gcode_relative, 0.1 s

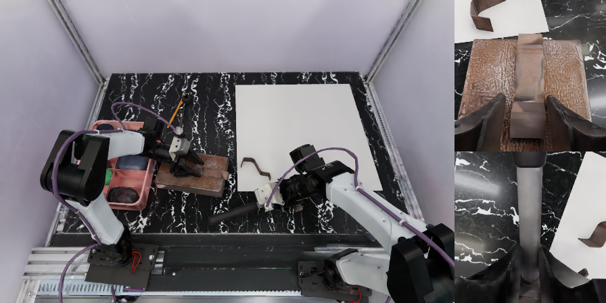R 196 -136 74, -4 57 -82, 89 40 23, 17. L 280 117 67, -5 -96 -29, -100 6 1, 42. Camera -107 -28 852, 50 7 -86, 11 -99 -1

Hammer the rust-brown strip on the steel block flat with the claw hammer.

T1 G91 G1 X1.8 Y9.9 Z3.9 A3.1 B-2.0 C1.9 S0.0
T2 G91 G1 X0.0 Y0.0 Z0.0 A0.0 B0.0 C0.0 S41.9
